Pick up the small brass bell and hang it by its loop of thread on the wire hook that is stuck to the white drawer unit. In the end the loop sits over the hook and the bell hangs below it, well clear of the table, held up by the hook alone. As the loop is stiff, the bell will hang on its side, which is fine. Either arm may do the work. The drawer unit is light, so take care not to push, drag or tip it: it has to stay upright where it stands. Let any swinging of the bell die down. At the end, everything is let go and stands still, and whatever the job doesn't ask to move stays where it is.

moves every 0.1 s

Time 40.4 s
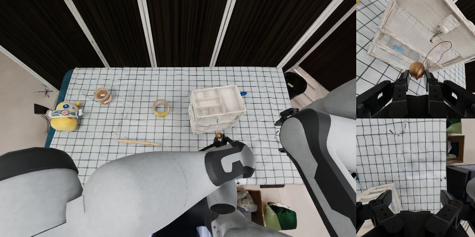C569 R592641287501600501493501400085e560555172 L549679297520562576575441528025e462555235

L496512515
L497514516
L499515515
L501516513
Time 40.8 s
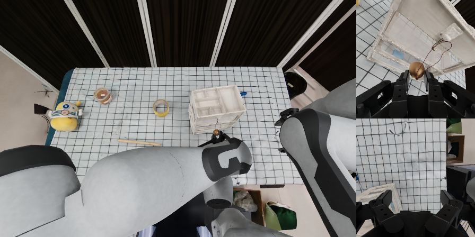C569 R592641287501600501493501400085e560555172 L547679300520561577575440528025e462555235

L503516512
L505516511
L506515511
L507515510
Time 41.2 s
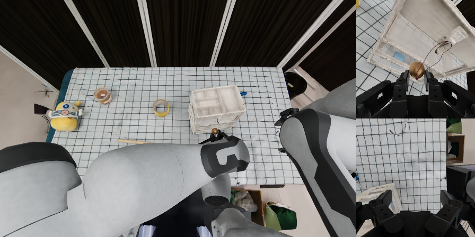C569 R592641287501600501493501400085e560555172 L546681302519561577575440528025e462555237

L508516509
L509517508
L509518507
L508519506
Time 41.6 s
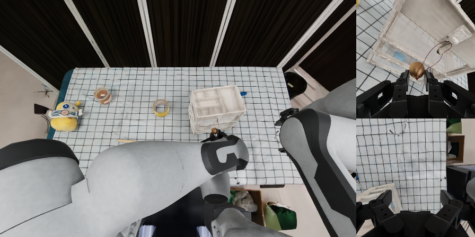C569 R592641287501600501493501400085e560555172 L546682303520561577575440528025e463556238

L508519506
L508519506
L508516507
L508514507
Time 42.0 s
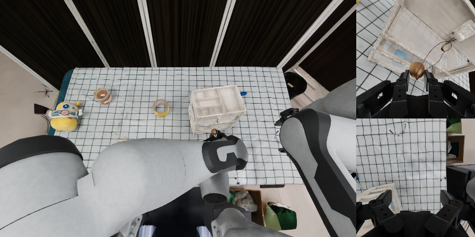C569 R592641287501600501493501400085e560555172 L546684303520562576575441529025e463556240

L508512508
L507511508
L507511508
L506511507
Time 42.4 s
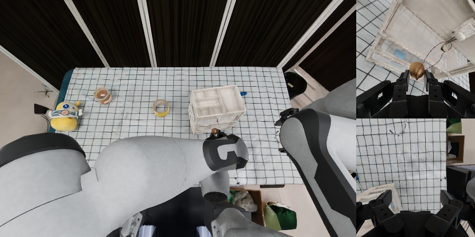C569 R592641287501600501493501400085e560555172 L547685304520562576575440528025e464557241

L505510504
L504507500
L503503498
L502498497
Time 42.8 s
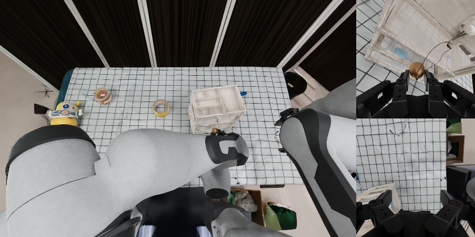C569 R592641287501600501492501400085e560555172 L548688305519563576575441530025e466559244

L500495498
L499495498
L498495499
L497495500
L497495500
L497495500
L498496499
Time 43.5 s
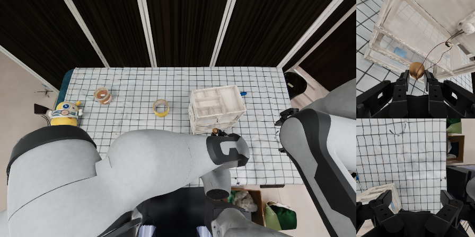C569 R592641287501600501492501400085e560555172 L549688305519562576575441529025e466559244

L498496499
L497497498
L497499498
L497500498
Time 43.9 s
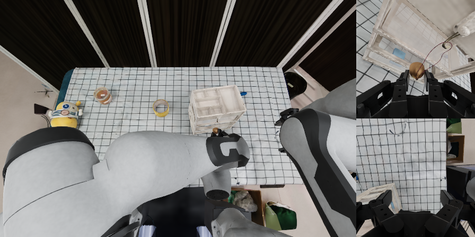C569 R592641287501600501492501400085e560555172 L549687305520562576575441529025e466559243

L497501498
L499501499
hold
hold
hold
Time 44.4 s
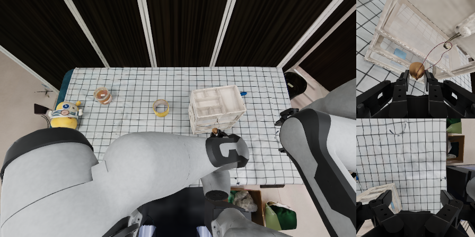C569 R592641287501600501492501400085e560555172 L548687304520562576575441528025e466558243

L500501500499500500522
L500501500499500500522
L500500500499500500522
L500500501500500500515
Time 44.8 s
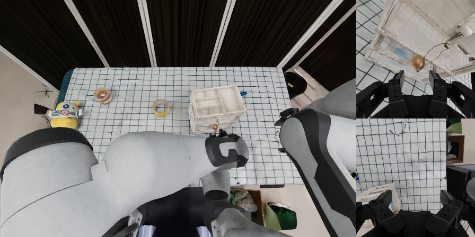C569 R592641287501600501492501400085e560555172 L548687304520562576575441529046e465558243

hold
hold
hold
hold
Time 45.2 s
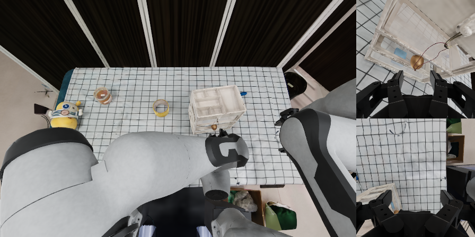C569 R592641287501600501492501400085e560555172 L548687304520562576575441529047e465558243

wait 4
L502499493500500500509
L503498486500500500509
L502491475500500500516
L500484465500500500508
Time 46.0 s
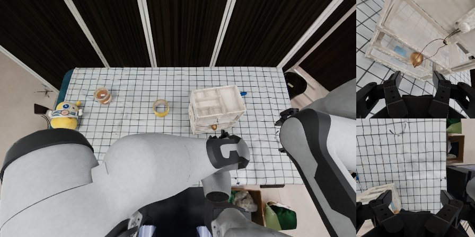C569 R592641287501600501492501400085e560555172 L549687302520563575575441529059e465558241

L494470460500499501508
L488459460
L487464471
L488474483502501502500
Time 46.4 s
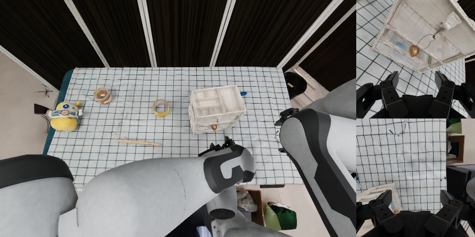C569 R592641287501600501492501400085e560555172 L549678292520562575574440530064e461554231

L489487492
L492499495
L495505495499500503500
L496506496499500503500
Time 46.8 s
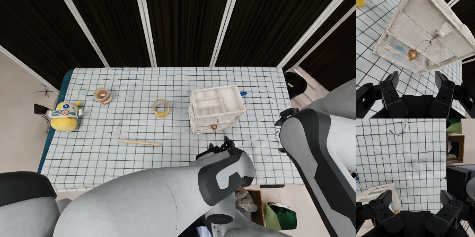C569 R592641287501600501492501400085e560555172 L547675291520561576574440529064e459552227

L498505496
L500503497
L501502498
hold
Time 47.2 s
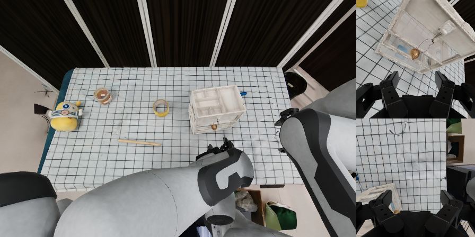C569 R592641287501600501492501400085e560555172 L546676290519562576576441529064e459552226

hold
hold
hold
hold
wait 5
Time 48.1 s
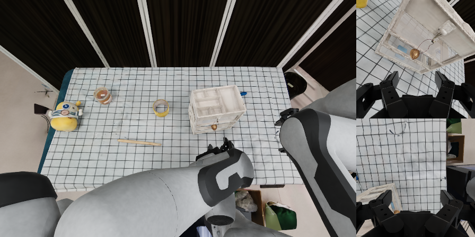C569 R592641287501600501492501400085e560555172 L546676290519562576576441529064e459552227

hold
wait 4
L502499501
L502499501
hold
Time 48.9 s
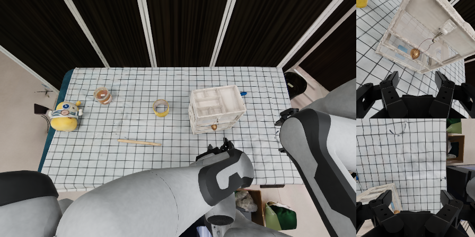C569 R592641287501600501492501400085e560555172 L546676290519562576576441529064e459552227

hold
hold
hold
hold
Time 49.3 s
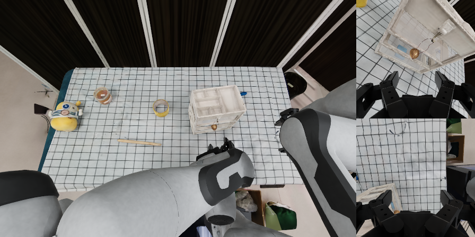C569 R592641287501600501492501400085e560555172 L546676291519562576576441529064e459552227

hold
hold
hold
hold
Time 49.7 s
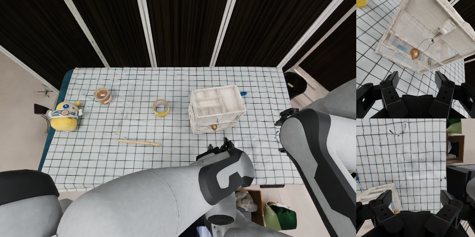C569 R592641287501600501492501400085e560555172 L546676291519562576576441529064e459552227

done
